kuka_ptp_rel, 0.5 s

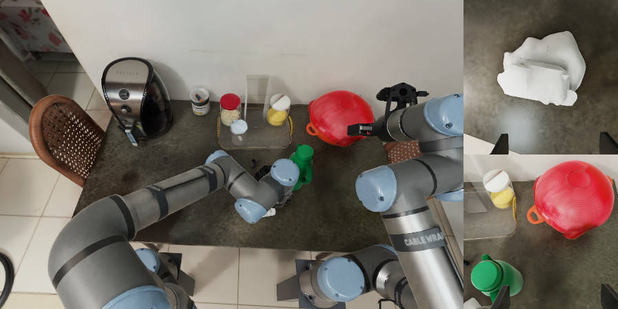R joints -72 -53 -112 -77 82 15, 375 -360 427, 50 1 -87, 1 -100 0, 88. L joints -134 -91 -119 -60 90 -67, 230 -110 128, 0 0 -100, 38 -93 0, 88. Camera -88 18 1035, 52 3 -85, 5 -100 0

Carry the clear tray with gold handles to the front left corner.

L: PTP_REL {A1 0.76, A2 -0.45, A3 0.33, A4 0.30, A5 -0.17, A6 0.86}
